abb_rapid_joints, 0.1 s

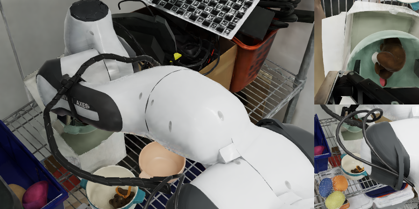R joints -5 57 -3 -61 8 128 -22, 819 -95 182, 19 4 -98, -18 98 0, 83. Camera 169 237 1030, 49 -43 -76, -66 -76 0
MoveAbsJ [-5.5,56.5,-3.4,-61.3,7.8,128.5,-22.3], vmax, fine, tool0;
g_MoveTo 82.9;

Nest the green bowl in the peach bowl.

MoveAbsJ [-4.7,46.8,-5.2,-72.8,8.3,130.8,-17.7], vmax, fine, tool0;
g_MoveTo 88.8;
